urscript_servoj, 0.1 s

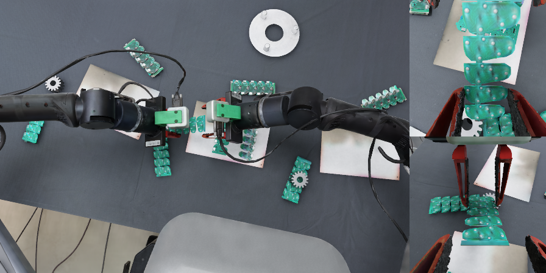R joints 20 155 -73 3 -36 -31, 367 71 127, -15 81 -57, 98 18 0, 58. L joints -18 126 -51 23 49 3, 349 145 92, 11 -55 -83, -98 -20 0, 36. Camera 213 51 919, 15 3 -99, 17 -98 0
servoj([0.3503, 2.7084, -1.2824, 0.0490, -0.6225, -0.5401]) # right
rq_move(80) # right
servoj([-0.3187, 2.1929, -0.8910, 0.3928, 0.8589, 0.0447]) # left
rq_move(146) # left

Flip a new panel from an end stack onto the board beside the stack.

servoj([0.3182, 2.7616, -1.3108, -0.0101, -0.6199, -0.5005]) # right
rq_move(91) # right
rq_move(180) # left
